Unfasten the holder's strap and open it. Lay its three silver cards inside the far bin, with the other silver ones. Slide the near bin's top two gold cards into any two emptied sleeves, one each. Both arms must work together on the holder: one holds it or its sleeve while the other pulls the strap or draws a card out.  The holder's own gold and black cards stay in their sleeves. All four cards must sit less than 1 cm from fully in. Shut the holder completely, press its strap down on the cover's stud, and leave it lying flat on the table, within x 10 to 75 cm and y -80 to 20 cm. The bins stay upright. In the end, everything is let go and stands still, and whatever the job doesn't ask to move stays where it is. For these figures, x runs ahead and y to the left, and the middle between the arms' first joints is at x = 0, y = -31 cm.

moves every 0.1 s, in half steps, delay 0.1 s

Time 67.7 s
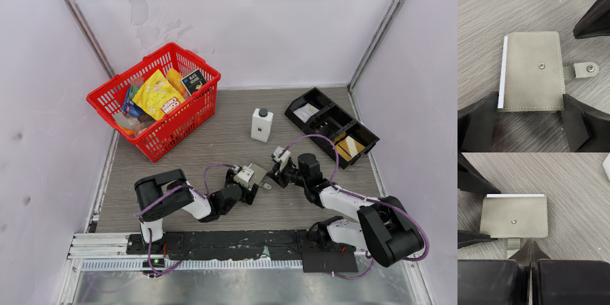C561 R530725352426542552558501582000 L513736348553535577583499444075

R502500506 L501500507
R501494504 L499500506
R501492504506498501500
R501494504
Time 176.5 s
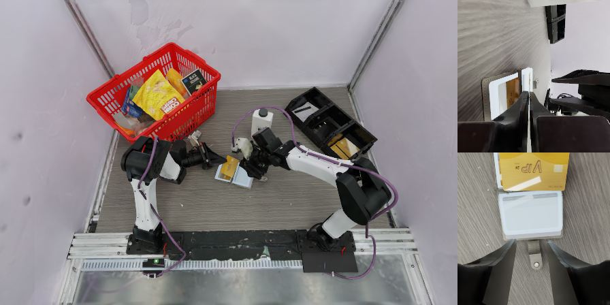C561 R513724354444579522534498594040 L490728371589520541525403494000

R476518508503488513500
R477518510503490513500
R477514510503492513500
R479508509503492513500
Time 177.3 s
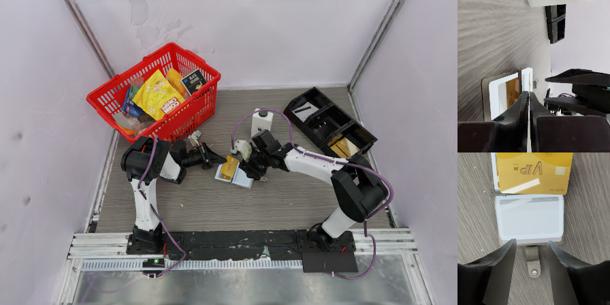C561 R512727354442579522533497594040 L490728371589520541525403494000

R484500505500492510500
R488500504499494508500
R492498503501496504500
R496498501
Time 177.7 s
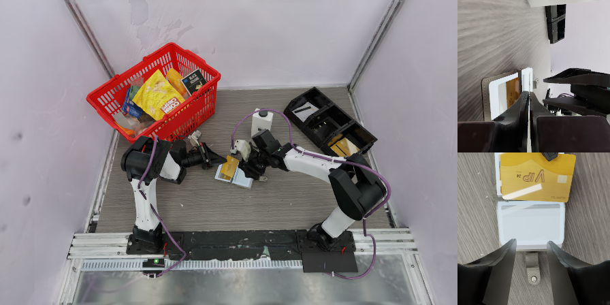C561 R510728355439576520530499595040 L490728371589520541525403494000

hold
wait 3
R500512500500498500500
R497522500500496500500
R496526501500494500500
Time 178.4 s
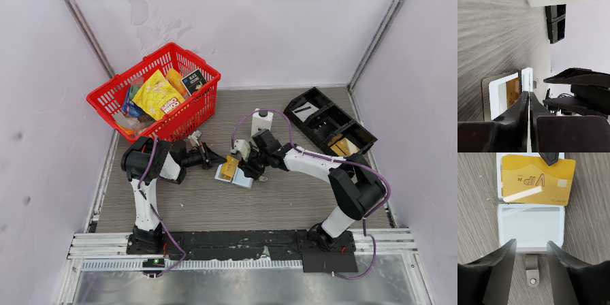C561 R510728355437575520529499596040 L490728371589520541525403494000

R498526501
R500518503
R500514503
R502514503
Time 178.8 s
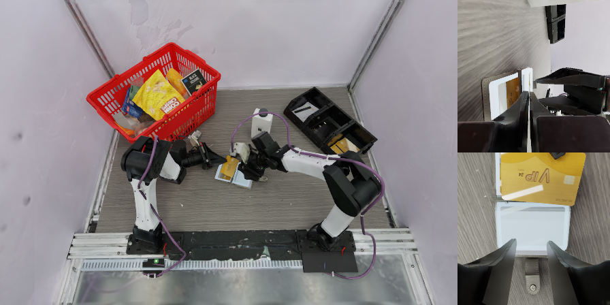C561 R510732355438576518527499596040 L490728371589520541525403494000

R506514501
R507514502
R504508502
R504508499
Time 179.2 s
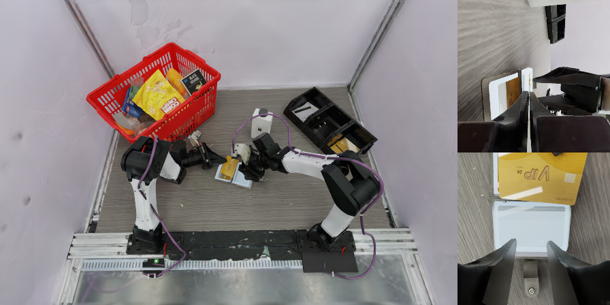C561 R510733355436575518526499596040 L490728371589520541525403494000

R506508498
R506508498
R508508497
R508508497
R508508497
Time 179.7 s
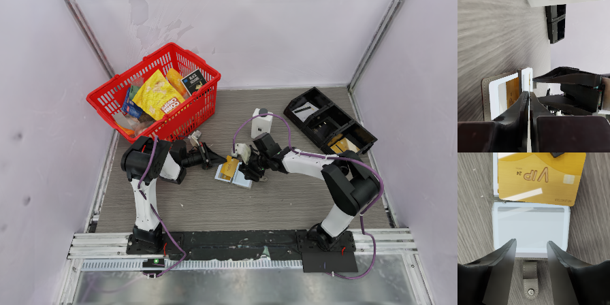C561 R510733355436574519526498596040 L490728371589520541525403494000

R508508497
R508508497
R508508497
R508508497 L499504496500498500500
R508508497 L497508490500496500500
R508508497 L497508490
R508508497 L496512485500494500500
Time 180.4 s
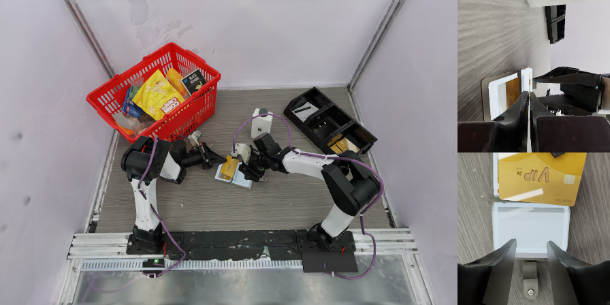C561 R510733355436574519526499597040 L490728371589520541525403494000

R508508497 L497516482498492501500
R508508497 L497520482496494501500
R508508497 L497518487496494501500
R508508497 L500514490
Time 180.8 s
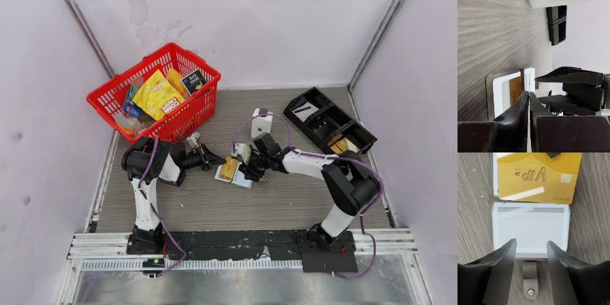C561 R510733355436574519526499597040 L490729370588520543525403494000

R508508497 L500510490
R508508497 L499508488
R508508497 L499508488
R508508497 L499508488
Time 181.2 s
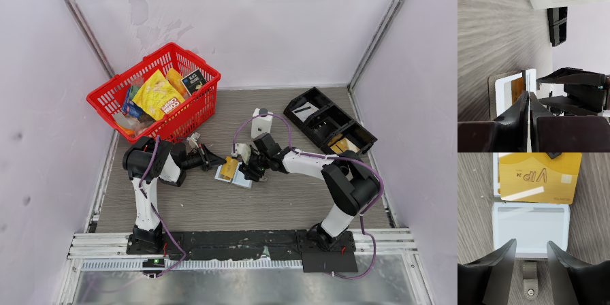C561 R510733355436574519526499597040 L490730370588520544525403494000

R508508497 L499508488
R508508497 L499504493
R508508497
R508508497
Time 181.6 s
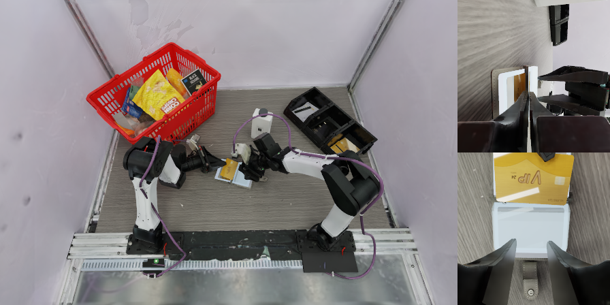C561 R510733355435574519526499597040 L490731369587521544525403496000

R508508497
R508508497
R508508497
R508508497 L504502499
R508508497 L508500497
R508508497 L510500497
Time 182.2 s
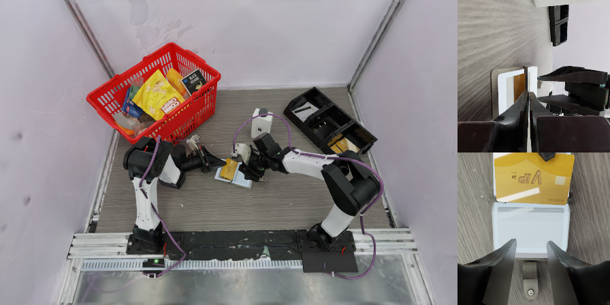C561 R510733355435574519526498597040 L490731369587521544525403495000

R508508497 L510500497
R508508497 L510500497
R508508497 L510500500
R508508497 L507500499
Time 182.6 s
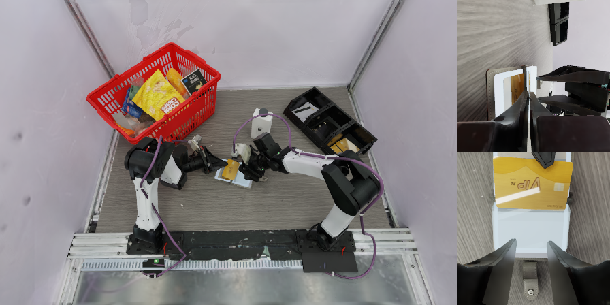C561 R510733355435574519526498597040 L491731368587521544526403496000

R508508497 L504500499
R508508497 L504498499
R508508497 L504496499
R508508497 L504498499
R508508497 L503498498
R508508497 L503498498
R508508497 L503498498
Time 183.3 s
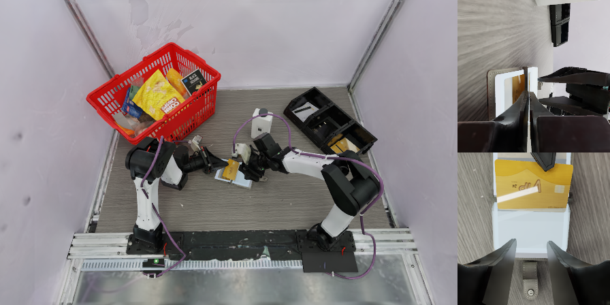C561 R510733355435574519526498597040 L492731368587521545526403496000

R508508497 L503498498
R508508497 L502498499
R508508497 L502498499
R508508497
R508508497
R508508497
R508508497
R508508497
R508508497
R508508497
R508508497
R508508497
R508508497
R508508497
R508508497 L503498498
R508508497 L503496498
R508508497 L505496496
R508508497 L505494496
R508508497 L506494495
R508508497 L506494495
R508508497 L508492494500500497500
R508508497 L509492495
R508508497 L508492494
R508508497 L508494494
R508508497 L506494495
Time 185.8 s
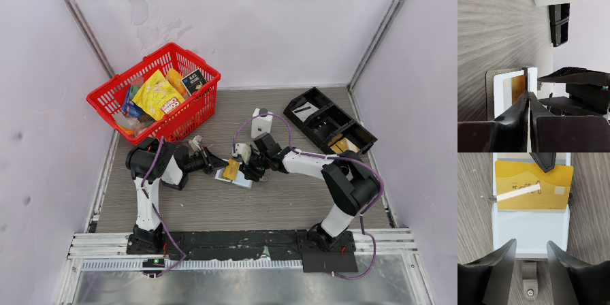C561 R510733355435574519526499597040 L492731368587521545526403495000

R506508495 L505494494
R506508495 L504494495
R506508495 L502494496
R508508497 L500494500
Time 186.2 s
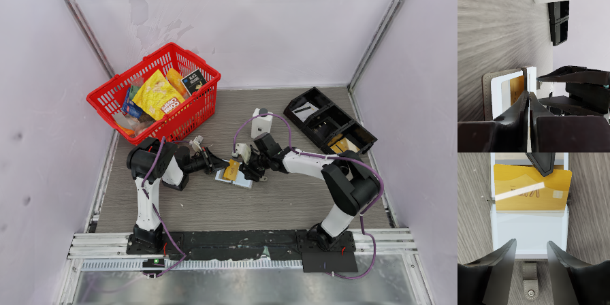C561 R510733355435574518526499597040 L493731368587521545525403495000

R508508497 L500494500
R508508497498502494500 L498496501
R508508497498502494500 L497494502
R508508497498502494500 L498496504
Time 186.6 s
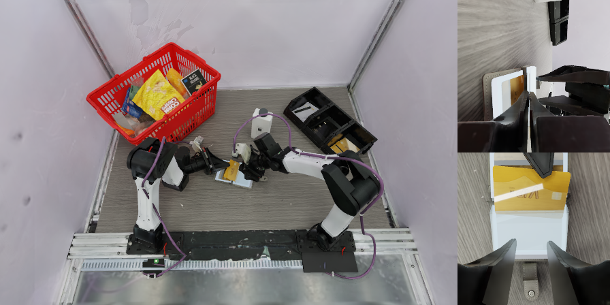C561 R510733355435574518526499597040 L493731367587521544525403496000

R508508497498502494500 L498496504
R508508497498502494500 L498496504
R508508497498502494500 L500496503
R508508497498502494500 L498496504
R508508497498502494500 L498496501
R508508497498502494500 L500496503
R508508497498502494500 L500496503
R508508497498502494500 L500496503
R508508497498502494500 L500496503
R508508497498502494500 L500496503
R508508497498502494500 L498496501
R508508497498502494500 L498496501
R508510497498502494500 L500496503
R508508497498502494500 L498496501
R508508497498502494500
R508508497498502494500
R508508497498502494500 L497498502
R508510497498502494500 L494500502
R508510497498502494500 L490500503501502502500
R508508497498502494500 L488500504
R508508497498502494500 L484500505
R508508497498502494500 L481500505
R509510495498502494500 L484502505
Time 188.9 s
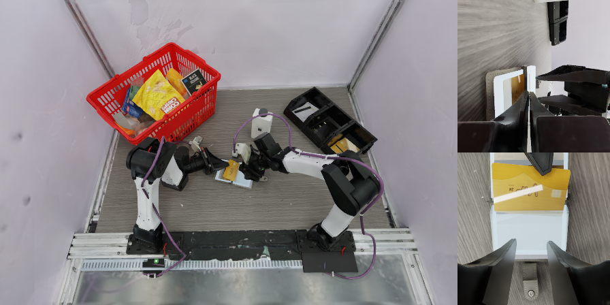C561 R510733355435574518526499597040 L492731367587520544524403497000

R509510495498502494500 L490502503
R508508497498502494500 L494502502
R508508497498502494500 L495506504504502505500
R506508495 L495506504504502505500
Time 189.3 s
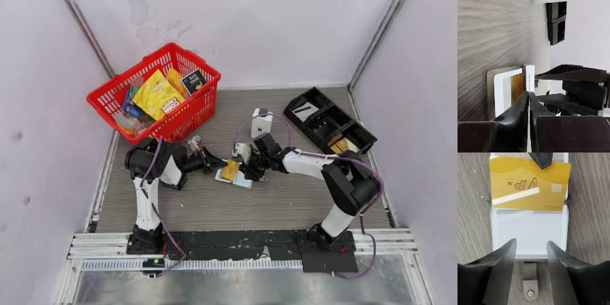C561 R510733355435574519526499597040 L491730368588520544523403497000

R506508495 L495506504
R506508495 L497506502
R508508497 L497506502
R508508497 L498508504
R508508497 L498508504
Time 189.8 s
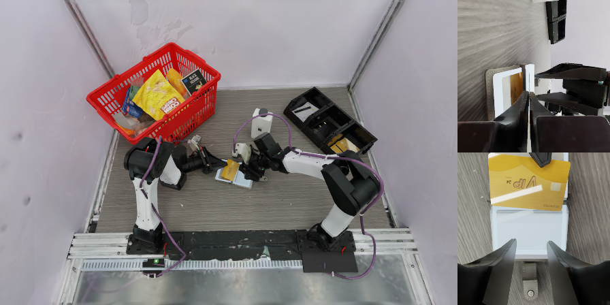C561 R510733355435574519526499597040 L491730367588520543524403495000

R508508497 L498508504
R508508497 L498508504
R508508497 L498508504
R508508497 L497508502
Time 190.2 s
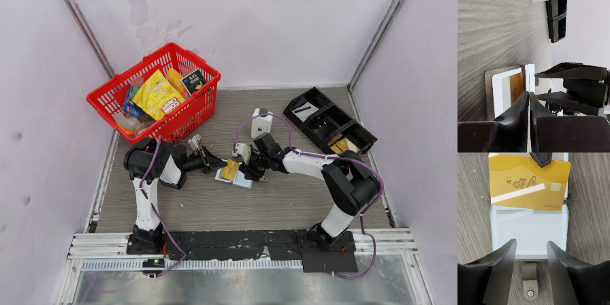C561 R510733355435574519526498597040 L491730368588520543525403494000

R509508498 L497508502
R509508498 L497508502
R509508498 L498508501
R508508497 L498506501
R508508497 L498506501
R508508497 L498506501
R508508497 L498506501
R508506497 L500506500
R508508497 L499504498
R508508497 L499504498
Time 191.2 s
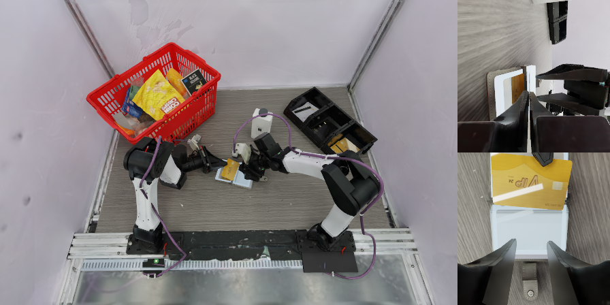C561 R510733355435574519526498597040 L491730368588520543525403494000

R508508497 L500504497
R508508497 L500504497
R508508497 L500504497
R508508497 L502504496
R508508497 L505504496
R508508497 L506504495
R508508497 L508504494
R508508497 L509502493500498500500
R508508497 L511502491
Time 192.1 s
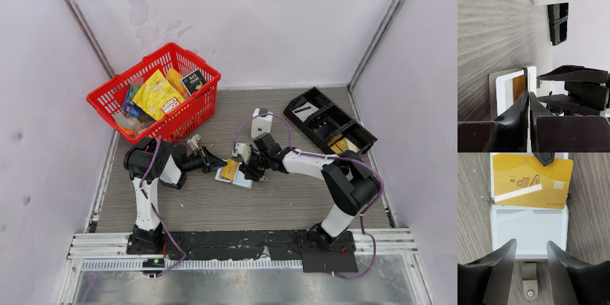C561 R510733355435574519526498597040 L491731369587521544525403495000

R508508497 L509500493
R508508497 L510500490
R508506497 L507500489
R508508497 L507500489
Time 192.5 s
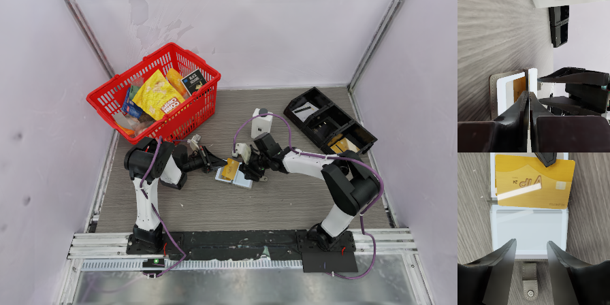C561 R510733355435574519526498597040 L491731369587521545526404495000

R506508495 L507500489
R506508495 L507500489
R508508497 L507500489
R508508497 L505500494
R508508497 L500498497
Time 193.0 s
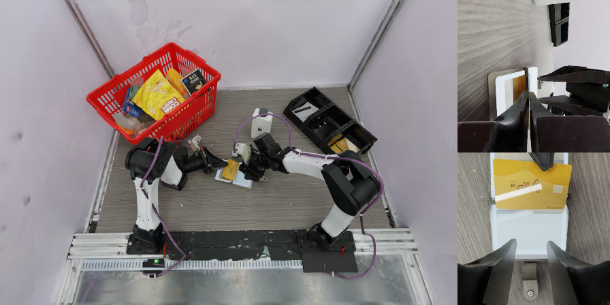C561 R510733355435574519526498597040 L492731368587521545526404495000

R508508497 L498496501
R508508497
R508508497
R508508497
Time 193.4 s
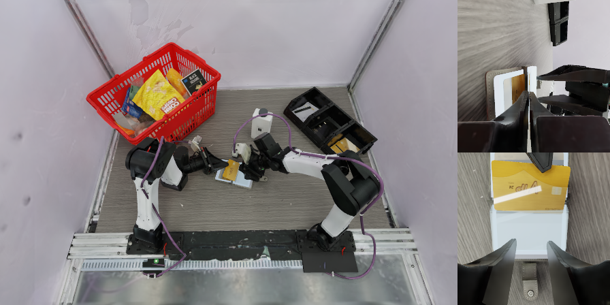C561 R510733355435574519526498597040 L492731368587520545525403495000

R508508497 L496498501
R508508497 L492498503
R508508497 L490498503
R508508497 L488498504
R509508498 L486496505
R508508497 L488494504
R508508497 L494494499
R508508497 L500494497
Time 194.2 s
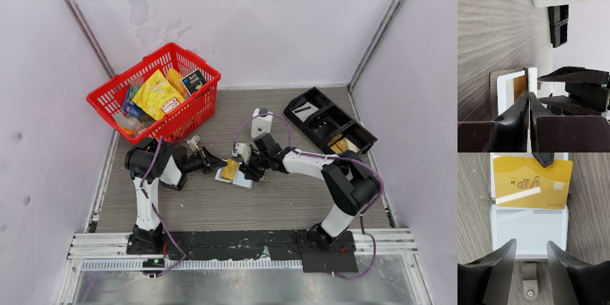C561 R510733355435574519526498597040 L491731368586520546525403495000

R508508497 L505494496
R508508497 L506494495
R508508497 L506494495
R508508497 L505494496
R508506497 L503494498
R508508497 L503494498
R508508497 L503494498
R508508497 L503494498
R508508497 L502494499
R508508497 L502494499
R508506497 L502492499
R508508497 L503492500
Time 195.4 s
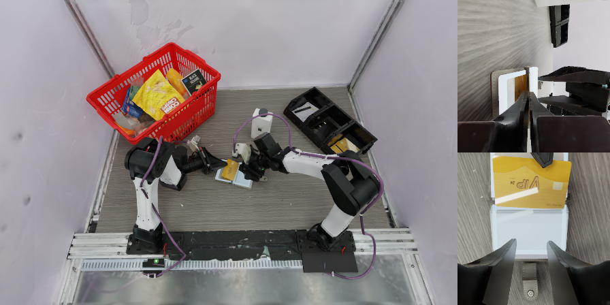C561 R510733355435574519526498597040 L491731368586521546526403496000

R508508497 L503492500
R508508497 L502496499
R508508497
R508508497
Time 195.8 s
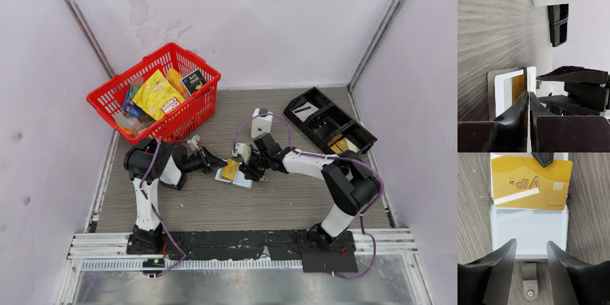C561 R510733355435574519526498597040 L491730368587521545525403496000

R508508497
R508508497
R508508497 L502498503
R508508497 L506500501
R508508497 L507500499
R508508497 L508500501
R508508497 L510498500
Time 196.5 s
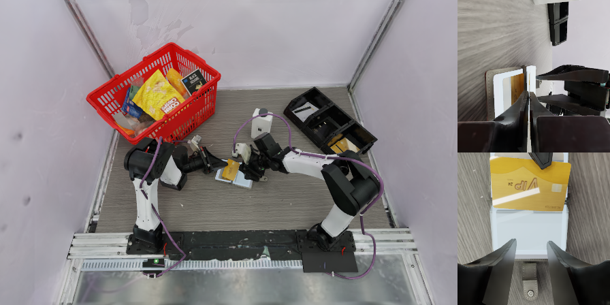C561 R510733355435574519526498597040 L491730368587521545525403495000

R508508497 L513498500
R508508497 L511498501
R508506497 L510498500
R508508497 L507496502
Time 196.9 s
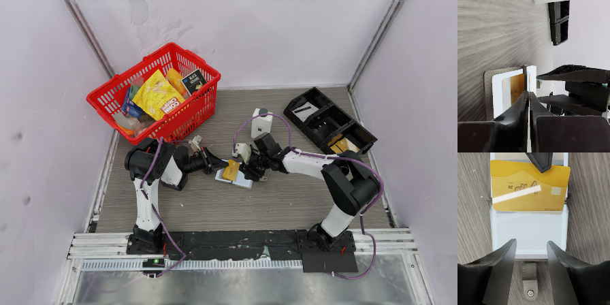C561 R510733355435574519526498597040 L492731367587521545526404495000

R508508497 L505496504
R508506497 L502496503
R508508497 L502496503
R508508497 L501496504
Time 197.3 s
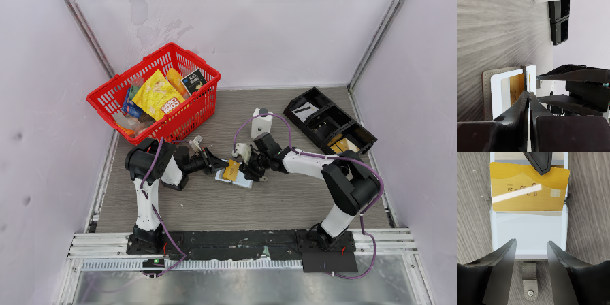C561 R510733355435574519526498597040 L493731367587521545526404495000

R508508497 L501496504
R508506497 L501496504
R508506497 L501496504
R508508497 L501496504
R508508497 L501496504
R508506497 L501496504
R508506497 L501496504
R508506497 L500496503
R506508495 L500496503
R506508495 L500496503
R508506497 L500496503
R508506497 L500496503
R508506497
R508508497
R508508497
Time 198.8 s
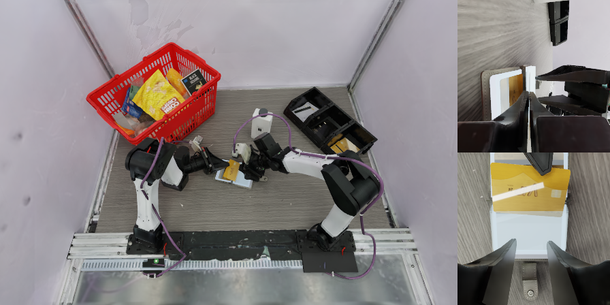C561 R510733355435574519526498597040 L493730367587521545526403496000

R508506497 L501500502502498499500
R508506497 L503500500500496497500
R508508497 L504502499502494496500
R508508497 L505502496502492496500
R506506495 L504502492502492496500
R506508495 L503504488500492497500
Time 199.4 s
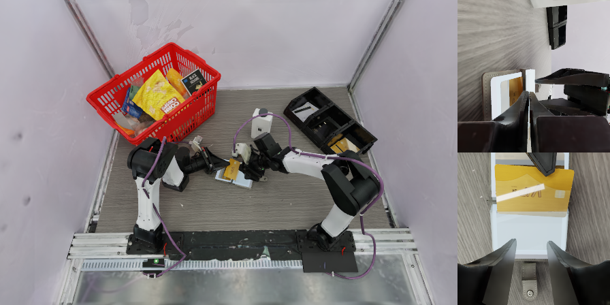C561 R510733356435574519526498596040 L493730368586519548524403495000

R506508495 L505504486500494497500
R506508495 L506506485499494496500
R506508495 L505506486
R507508492 L503504485
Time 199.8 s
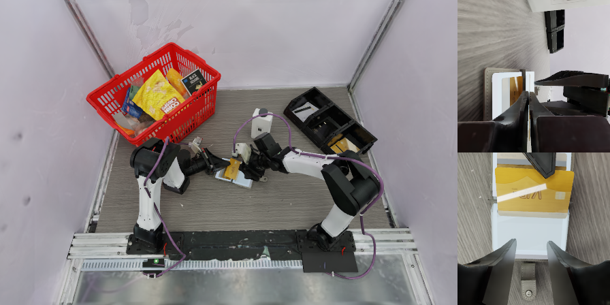C561 R510733356435574519526498596040 L494731368584517551523403495000

R507508492 L501504484
R507508492 L501504484
R508508494 L501504484
R508508494 L502504486
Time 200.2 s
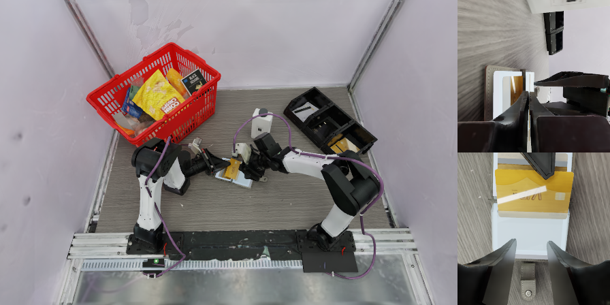C561 R510733356435574520527498596040 L494731368583517552522403496000

R507508492 L502504486
R507508492 L503504488
R505508494 L503504488
R507508492 L503502490
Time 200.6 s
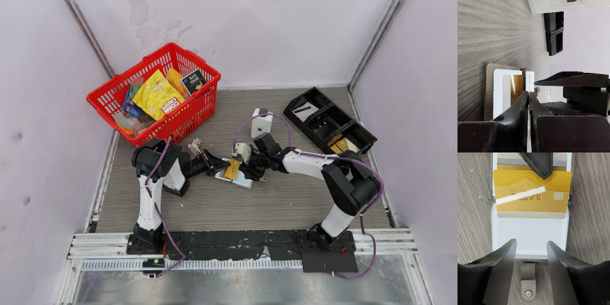C561 R510733356436574520527498596040 L494731368583517553522403496000

R505506494 L501502492
R505508494 L502502493
R505506494 L502502493
R507508492 L502502493
R507508492 L502502493
R508508494 L501502494
R508508494 L502502496
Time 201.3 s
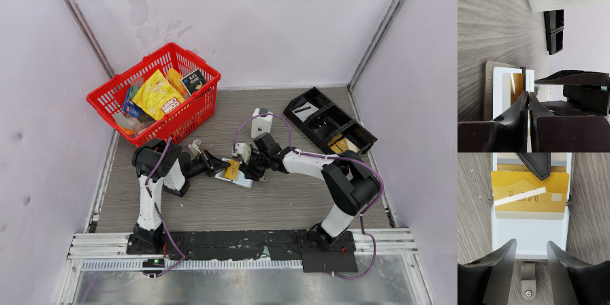C561 R510733356436574520527498596040 L494731367583517552522403496000

R506508495
R505508494
R505508494
R507508492
R505506494 L502502499502502509514
R507508492 L503504498504502515506
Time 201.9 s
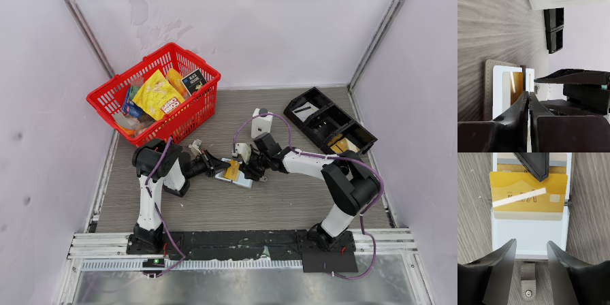C561 R510733356436574520527498596040 L494731367584517552522402496001

R505508494 L504506499504504522505
R507508492 L497514510506496531500
R505508494 L494516515506494534500
R505508494 L495518516507494535500
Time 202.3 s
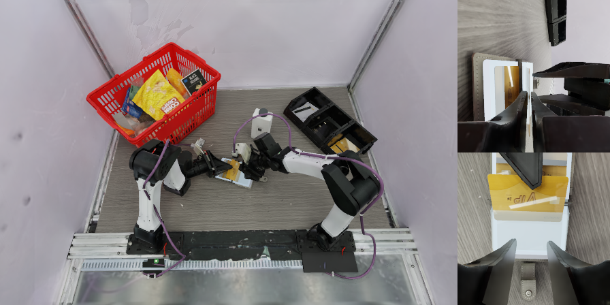C561 R510733356436574520527498596040 L496730364586520547526404493004

R505508494 L501518514505492529500
R505506494 L504518515504492522500
R506508495 L508518517503490518500
R506508495 L509514521504490515500
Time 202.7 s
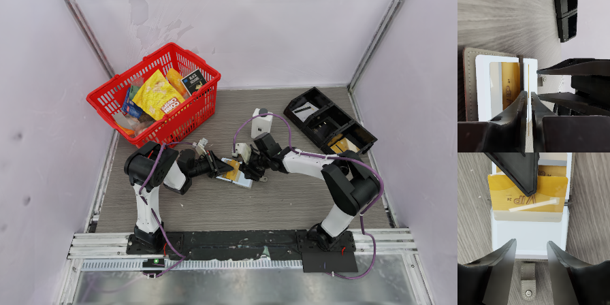C561 R510733356436574520527498596040 L497731362585526546534406491004

R505508494 L507510525504488512500
R505506494 L508508527504486512500
R505508494 L509506528505486509500
R507508492 L512504529505486509500
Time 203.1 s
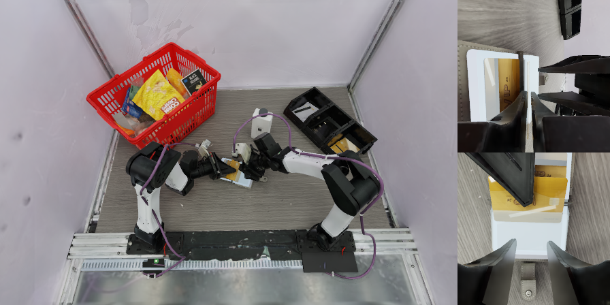C561 R510733356436574520527498596040 L500732361585528545536407491004

R505508494 L506502531505486509500
R505508494 L503500533506488508500
R505508494 L498500534505488506500
R507508492 L498498534505488506500
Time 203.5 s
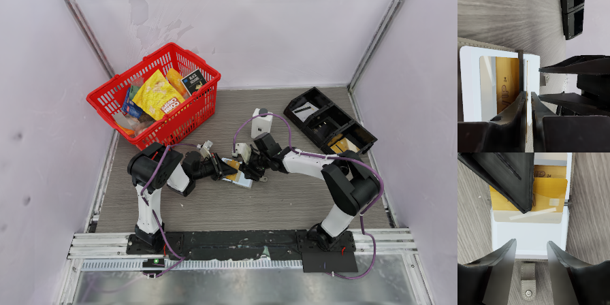C561 R510733356436574520527498596040 L501733360584529545537407492004

R508508494 L498498534505488506500
R506508495 L498498534505488506500
R507508492 L496498534505488506500
R505508491 L494498528506488505500
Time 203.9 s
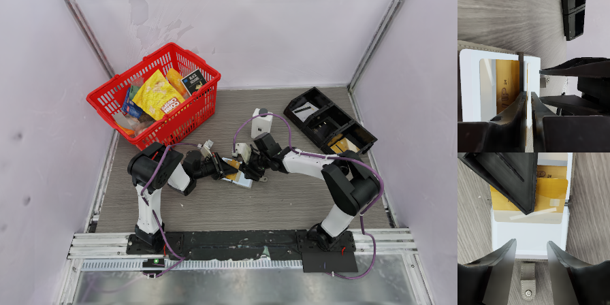C561 R510733356436574520527497596040 L502733362583530546538408492004

R505508491 L492498522506490505500
R507508492 L493498513505494504500
R507508492 L493498508
R507508492 L494500502
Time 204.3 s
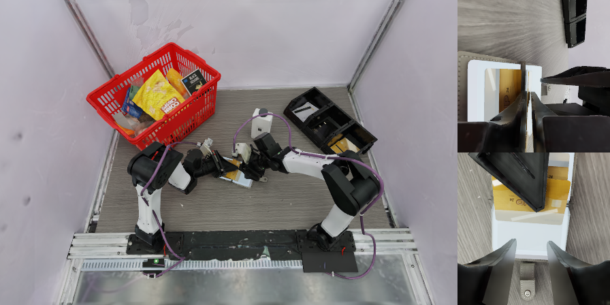C561 R510733356436574520527497596040 L502733364581531550540409492004

R505508491
R505508491
R505508491 L499500496
R505508491 L499500496
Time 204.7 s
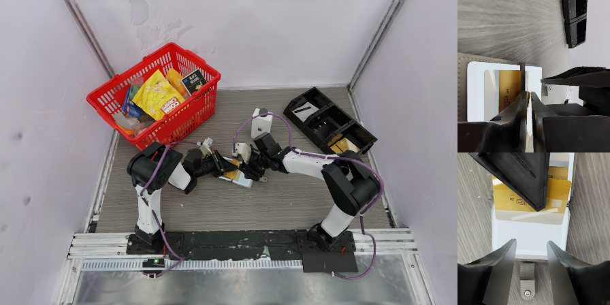C561 R510733356436574520527497596040 L502733365581531550540409491004

R505508491 L499500496
R507508492 L499500496
R507508492 L499502496
R507508492 L499502496
